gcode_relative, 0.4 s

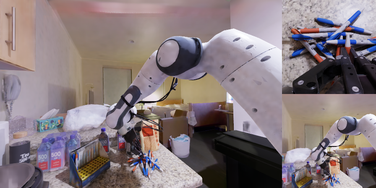R 559 -121 55, -42 -32 -85, -60 80 -1, 9. Camera 113 326 417, 70 -71 1, -71 -70 -2

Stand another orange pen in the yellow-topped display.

G91 G1 X-41.6 Y18.9 Z27.6 A6.1 B-6.0 C6.6 S0.2
